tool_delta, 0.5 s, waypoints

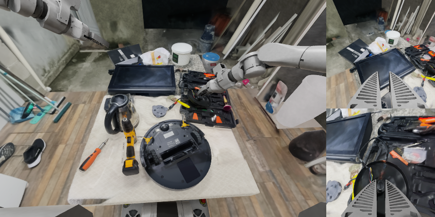R 237 556 599, -34 85 40, 94 29 18, 20. L -271 264 621, 33 68 66, 89 0 -45, 27. Base. Head 0 50. Camera 650, 1 76 65, 100 -1 0

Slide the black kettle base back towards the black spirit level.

R501500505500500500491 L500501500500500500501 B500500499
